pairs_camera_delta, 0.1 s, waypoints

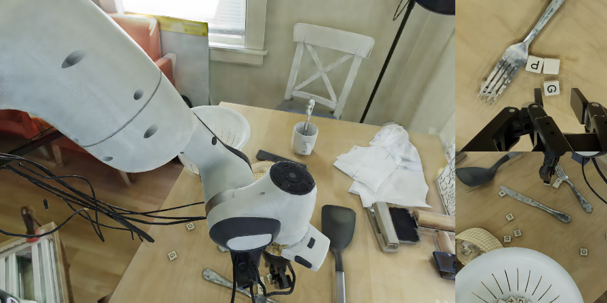R 105 286 632, 3 73 69, -21 -67 72, 36. Camera 686, -1 -72 -69

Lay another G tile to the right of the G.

position x=+9 y=+10 z=+13 rotation rx=+0.1 ry=-6.2 rz=-4.3 grip=-1
